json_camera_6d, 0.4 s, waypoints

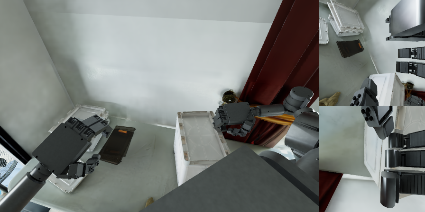R 320 122 746, -3 77 64, 84 36 -40, 0, tips -63 -84 120, -58 -90 113, -31 -92 92, -6 -90 63. L -205 128 509, 22 41 88, 15 -91 39, 60, tips -58 77 133, -67 142 127, -47 171 130, -11 105 32. Base. Head -30 41. Camera 931, 0 -76 -66
{"right": {"position": [0.320, 0.122, 0.746], "rotation": [0.534, -0.529, 0.659, 0.845, 0.360, -0.396], "gripper": 0.000, "thumb": [-0.063, -0.084, 0.120], "index": [-0.058, -0.090, 0.113], "middle": [-0.031, -0.092, 0.092], "ring": [-0.006, -0.090, 0.063]}, "left": {"position": [-0.205, 0.128, 0.509], "rotation": [-0.965, -0.049, 0.258, 0.150, -0.909, 0.390], "gripper": 0.060, "thumb": [-0.058, 0.077, 0.133], "index": [-0.067, 0.142, 0.127], "middle": [-0.047, 0.171, 0.130], "ring": [-0.011, 0.105, 0.032]}, "base": [0.000, 0.000, 0.000], "head": [-0.523, 0.717]}

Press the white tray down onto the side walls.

{"right": {"position": [0.320, 0.124, 0.749], "rotation": [0.534, -0.531, 0.658, 0.845, 0.361, -0.395], "gripper": 0.000, "thumb": [-0.063, -0.084, 0.119], "index": [-0.058, -0.089, 0.113], "middle": [-0.031, -0.092, 0.092], "ring": [-0.006, -0.090, 0.064]}, "left": {"position": [-0.205, 0.128, 0.509], "rotation": [-0.965, -0.050, 0.257, 0.151, -0.909, 0.389], "gripper": 0.062, "thumb": [-0.059, 0.078, 0.133], "index": [-0.067, 0.141, 0.127], "middle": [-0.046, 0.170, 0.130], "ring": [-0.011, 0.105, 0.032]}, "base": [0.000, 0.000, 0.000], "head": [-0.522, 0.717]}
